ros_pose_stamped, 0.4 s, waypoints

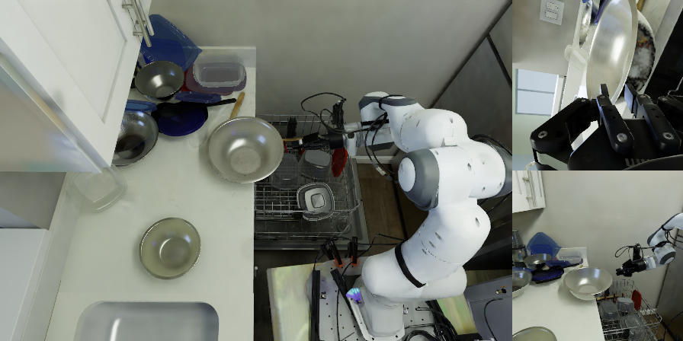R 492 220 125, 4 97 -22, 24 -23 -95, 26. Camera -108 419 1123, 46 -4 -89, -9 -100 0
pose: {position: {x: 0.4924, y: 0.2202, z: 0.1255}, orientation: {x: -0.778, y: -0.079, z: -0.091, w: 0.617}}
gripper: {position: 0.0261}

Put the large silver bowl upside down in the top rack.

pose: {position: {x: 0.5057, y: 0.2510, z: 0.0958}, orientation: {x: -0.723, y: 0.025, z: -0.018, w: 0.690}}
gripper: {position: 0.0258}
